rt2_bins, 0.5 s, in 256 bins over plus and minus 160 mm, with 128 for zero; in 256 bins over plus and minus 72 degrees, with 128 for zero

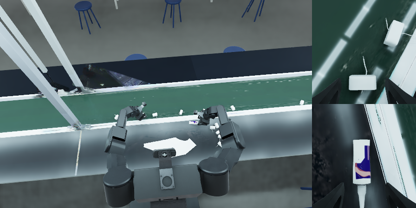R 491 -325 36, 12 40 -91, 96 -26 1, 55. L 602 105 34, 30 -49 -82, -85 -52 0, 59. Camera -150 38 1263, 56 -3 -82, -9 -100 -3

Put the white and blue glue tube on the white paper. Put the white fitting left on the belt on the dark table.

0 127 131 118 128 128 128 112 129 126 121 128 128 128 103
